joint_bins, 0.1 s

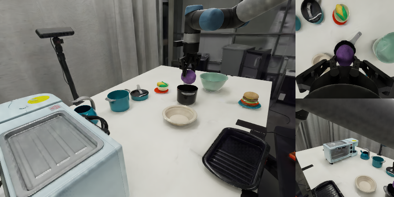R joints -221 -59 83 -114 -90 -16, 600 -341 168, 0 0 -100, -42 -91 0, 50. Camera 347 422 430, 50 -73 -46, -84 -54 -5

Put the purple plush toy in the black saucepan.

128 129 129 126 128 128 29
